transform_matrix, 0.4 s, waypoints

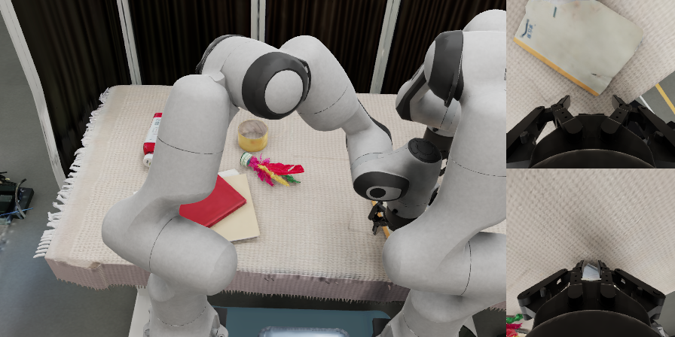R 480 -334 48, -14 9 -99, -66 -75 3, 30. L 256 -224 32, 2 0 -100, -66 -75 -1, 85. Camera -516 67 1098, 68 5 -73, 7 -100 0
right matrix: 0.739 -0.659 -0.140 0.480 -0.653 -0.752 0.090 -0.334 -0.165 0.025 -0.986 0.048; gripper: 0.030
left matrix: 0.751 -0.660 0.019 0.256 -0.660 -0.751 0.002 -0.224 0.013 -0.014 -1.000 0.032; gripper: 0.085

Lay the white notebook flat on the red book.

right matrix: 0.737 -0.666 -0.116 0.485 -0.659 -0.746 0.099 -0.334 -0.153 0.004 -0.988 0.027
left matrix: 0.752 -0.659 0.023 0.262 -0.658 -0.753 -0.023 -0.233 0.032 0.002 -0.999 0.014
